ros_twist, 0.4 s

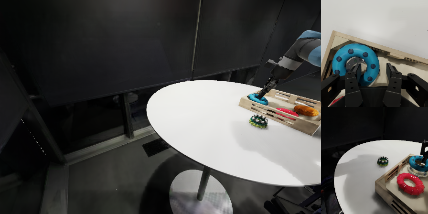R 562 -256 71, 28 10 -96, 32 -95 -1, 47. Camera 278 551 364, 76 -43 -50, -50 -87 -2

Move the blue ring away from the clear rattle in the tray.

twist: {linear: {x: 0.003, y: 0.001, z: -0.009}, angular: {x: 0.01, y: -0.02, z: 0.02}}
gripper: {position: 0.047}
